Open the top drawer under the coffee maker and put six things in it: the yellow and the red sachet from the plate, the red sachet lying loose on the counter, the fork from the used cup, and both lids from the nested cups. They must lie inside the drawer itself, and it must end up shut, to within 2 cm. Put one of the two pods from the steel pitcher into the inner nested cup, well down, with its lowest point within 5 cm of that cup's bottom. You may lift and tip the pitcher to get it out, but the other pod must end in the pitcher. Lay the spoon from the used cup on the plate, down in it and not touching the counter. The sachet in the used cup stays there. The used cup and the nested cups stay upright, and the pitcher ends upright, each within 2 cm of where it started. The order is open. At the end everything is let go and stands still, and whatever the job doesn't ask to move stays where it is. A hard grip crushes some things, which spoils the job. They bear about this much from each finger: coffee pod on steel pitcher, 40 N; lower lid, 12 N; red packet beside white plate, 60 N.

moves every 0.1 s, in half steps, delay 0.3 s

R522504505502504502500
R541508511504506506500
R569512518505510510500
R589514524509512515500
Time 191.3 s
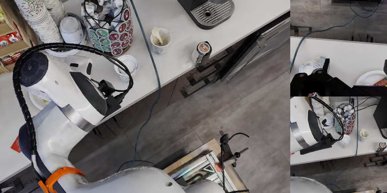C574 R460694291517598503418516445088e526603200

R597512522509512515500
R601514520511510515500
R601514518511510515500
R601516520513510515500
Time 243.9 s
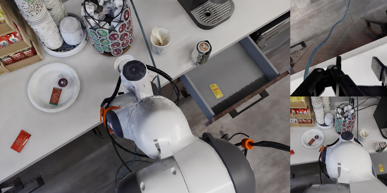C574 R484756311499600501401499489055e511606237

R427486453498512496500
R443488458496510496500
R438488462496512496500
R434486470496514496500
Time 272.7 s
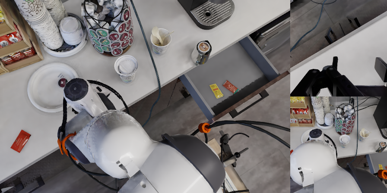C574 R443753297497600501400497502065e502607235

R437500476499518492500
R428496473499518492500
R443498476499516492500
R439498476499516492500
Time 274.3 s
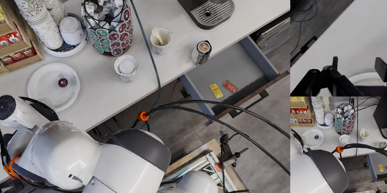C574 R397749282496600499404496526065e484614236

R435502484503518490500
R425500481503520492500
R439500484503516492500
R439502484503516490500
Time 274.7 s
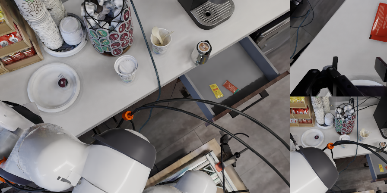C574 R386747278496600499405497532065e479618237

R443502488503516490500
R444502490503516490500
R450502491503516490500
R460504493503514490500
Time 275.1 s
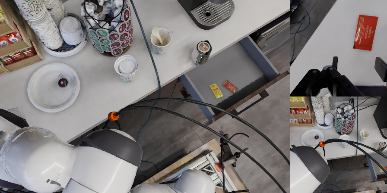C574 R375746275496600498407497537065e474622237

R476504498505512490500
R486512501505510490500
R494518502505508490500
R498520502505508490500
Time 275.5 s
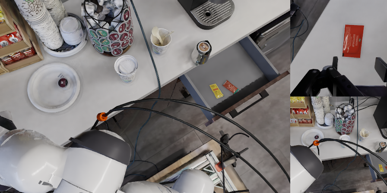C574 R367746273496600498409497541065e469625237

R500522502505508492500
R500520502505508492500
R498520502505508492500
R496518504505508492500
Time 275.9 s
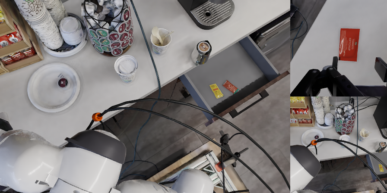C574 R365748272497600498410498543065e467627237

R498512504505508492500
R502508504505506492500
R506504504505506492500
R508502505505506492500
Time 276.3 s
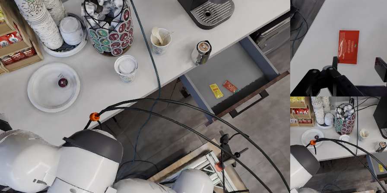C574 R364750272497600498410498544065e466629238

R510502503505506492500
R510502503505506492500
R510504503504504494500
R506502502504504496500
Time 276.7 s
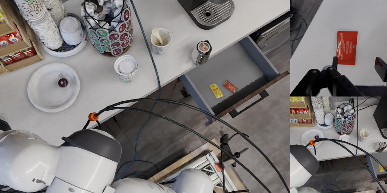C574 R363751272497600498410499544065e465630238

R506502502
R504500504
hold
hold
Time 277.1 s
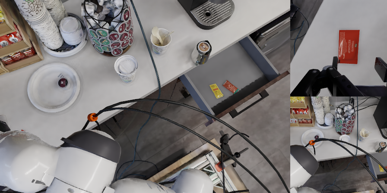C574 R364751272500600500411500546065e465630237

hold
hold
hold
hold
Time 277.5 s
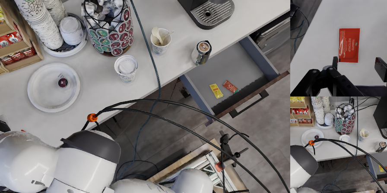C574 R365751273500600500411500546065e464630237

R500514496
R502530494500498500500
R505556492
R503572492
R500566496
R500562498
R498550500
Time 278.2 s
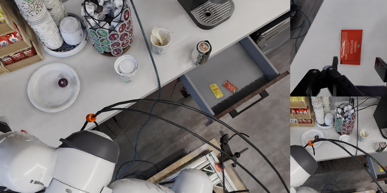C574 R365756271501600500411501546065e463632237

R498536502
R496530502
R496526502
R496520502
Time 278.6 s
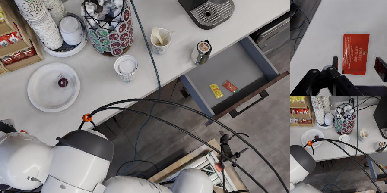C574 R366764271502600499411502545065e460635238

R494516502
R494514502
R494512502
R494514504
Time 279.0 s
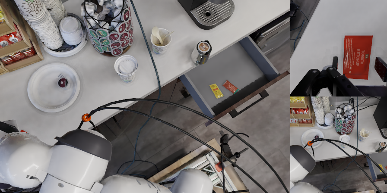C574 R366767271502600499411502545065e459637239

R494514504
R494516504
R494516504
R494514504
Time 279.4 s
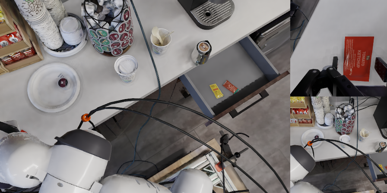C574 R366769271502600499411502545065e459637239

R492514503
R492512503
R492510503
R492508503
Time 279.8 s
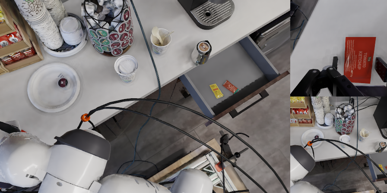C574 R366770271502600499411502545065e458638239

R492506503
R492506503
R494506502
R498504502
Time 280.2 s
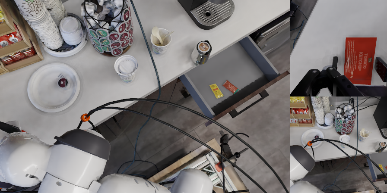C574 R366771271501600500411501545065e458638239

R500504500
R502504500
R502504500
R502504500
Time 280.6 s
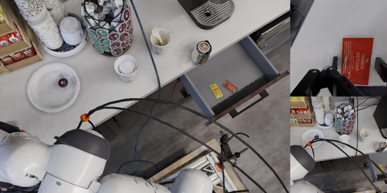C574 R365771271500600500411500545065e458639239

R502504498
R502504498
R502504500
R502504500
R502504500
R502504500500498500460
R502504500500498500460
R502504498500498500460
R506504498498498500460
R508500497498498500460e504494500
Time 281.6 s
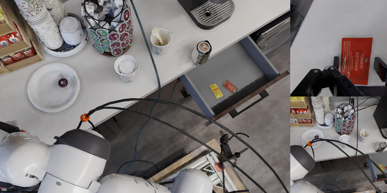C574 R365770271500600500411500545052e458638239

R508500497498498500460
R508500497498498500460
R508500497
R508500497
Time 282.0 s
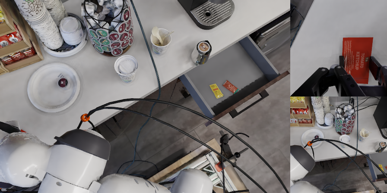C574 R365770271500600500411500545046e459638239

R508500497
R508500497
R508476497
R508454497
R508430497
R510408497
R512414495
R514430493
R519450491
R519466491
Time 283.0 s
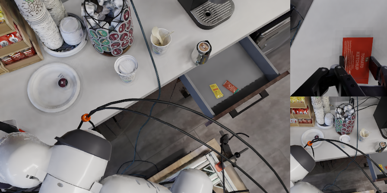C574 R364765272499600501411498546046e459636239

R519472489
R517470491
R515470491
R510474493
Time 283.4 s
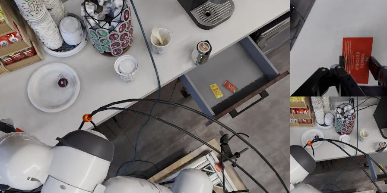C574 R364762272499600501411499546046e461634238

R506484494
R502496494
R500504496
R498508498
